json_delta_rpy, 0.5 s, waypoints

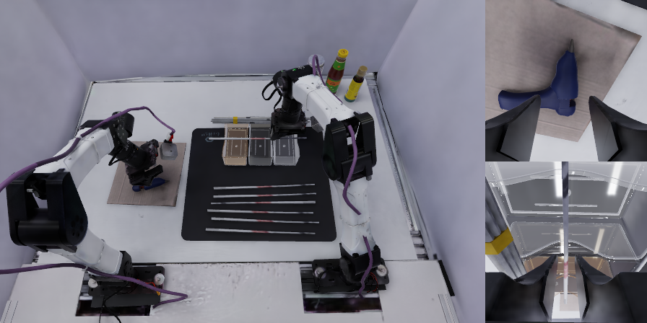R 423 -132 76, -2 2 -100, -100 3 2, 19. L 298 269 71, 7 -33 -94, -97 -25 2, 53. Camera -98 -26 857, 48 0 -88, -4 -100 -2

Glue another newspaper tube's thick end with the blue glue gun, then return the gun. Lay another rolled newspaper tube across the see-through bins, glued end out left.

{"right": {"position": {"x": -50.9, "y": -4.6, "z": 35.3}, "rotation": {"roll": 0.5, "pitch": 0.2, "yaw": 48.6}}, "left": {"grip": 0.62}}
